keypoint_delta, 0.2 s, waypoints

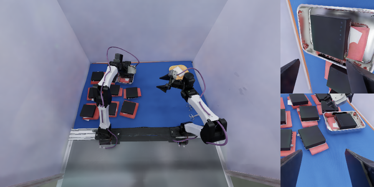R 139 675 458, -93 9 35, 34 -12 93, 71. L -140 798 676, 39 79 47, -9 55 -83, 78. Camera 955, 0 88 47, 100 0 0

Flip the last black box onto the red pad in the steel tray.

R500500500498501496502500504 L501492498498504499499497505
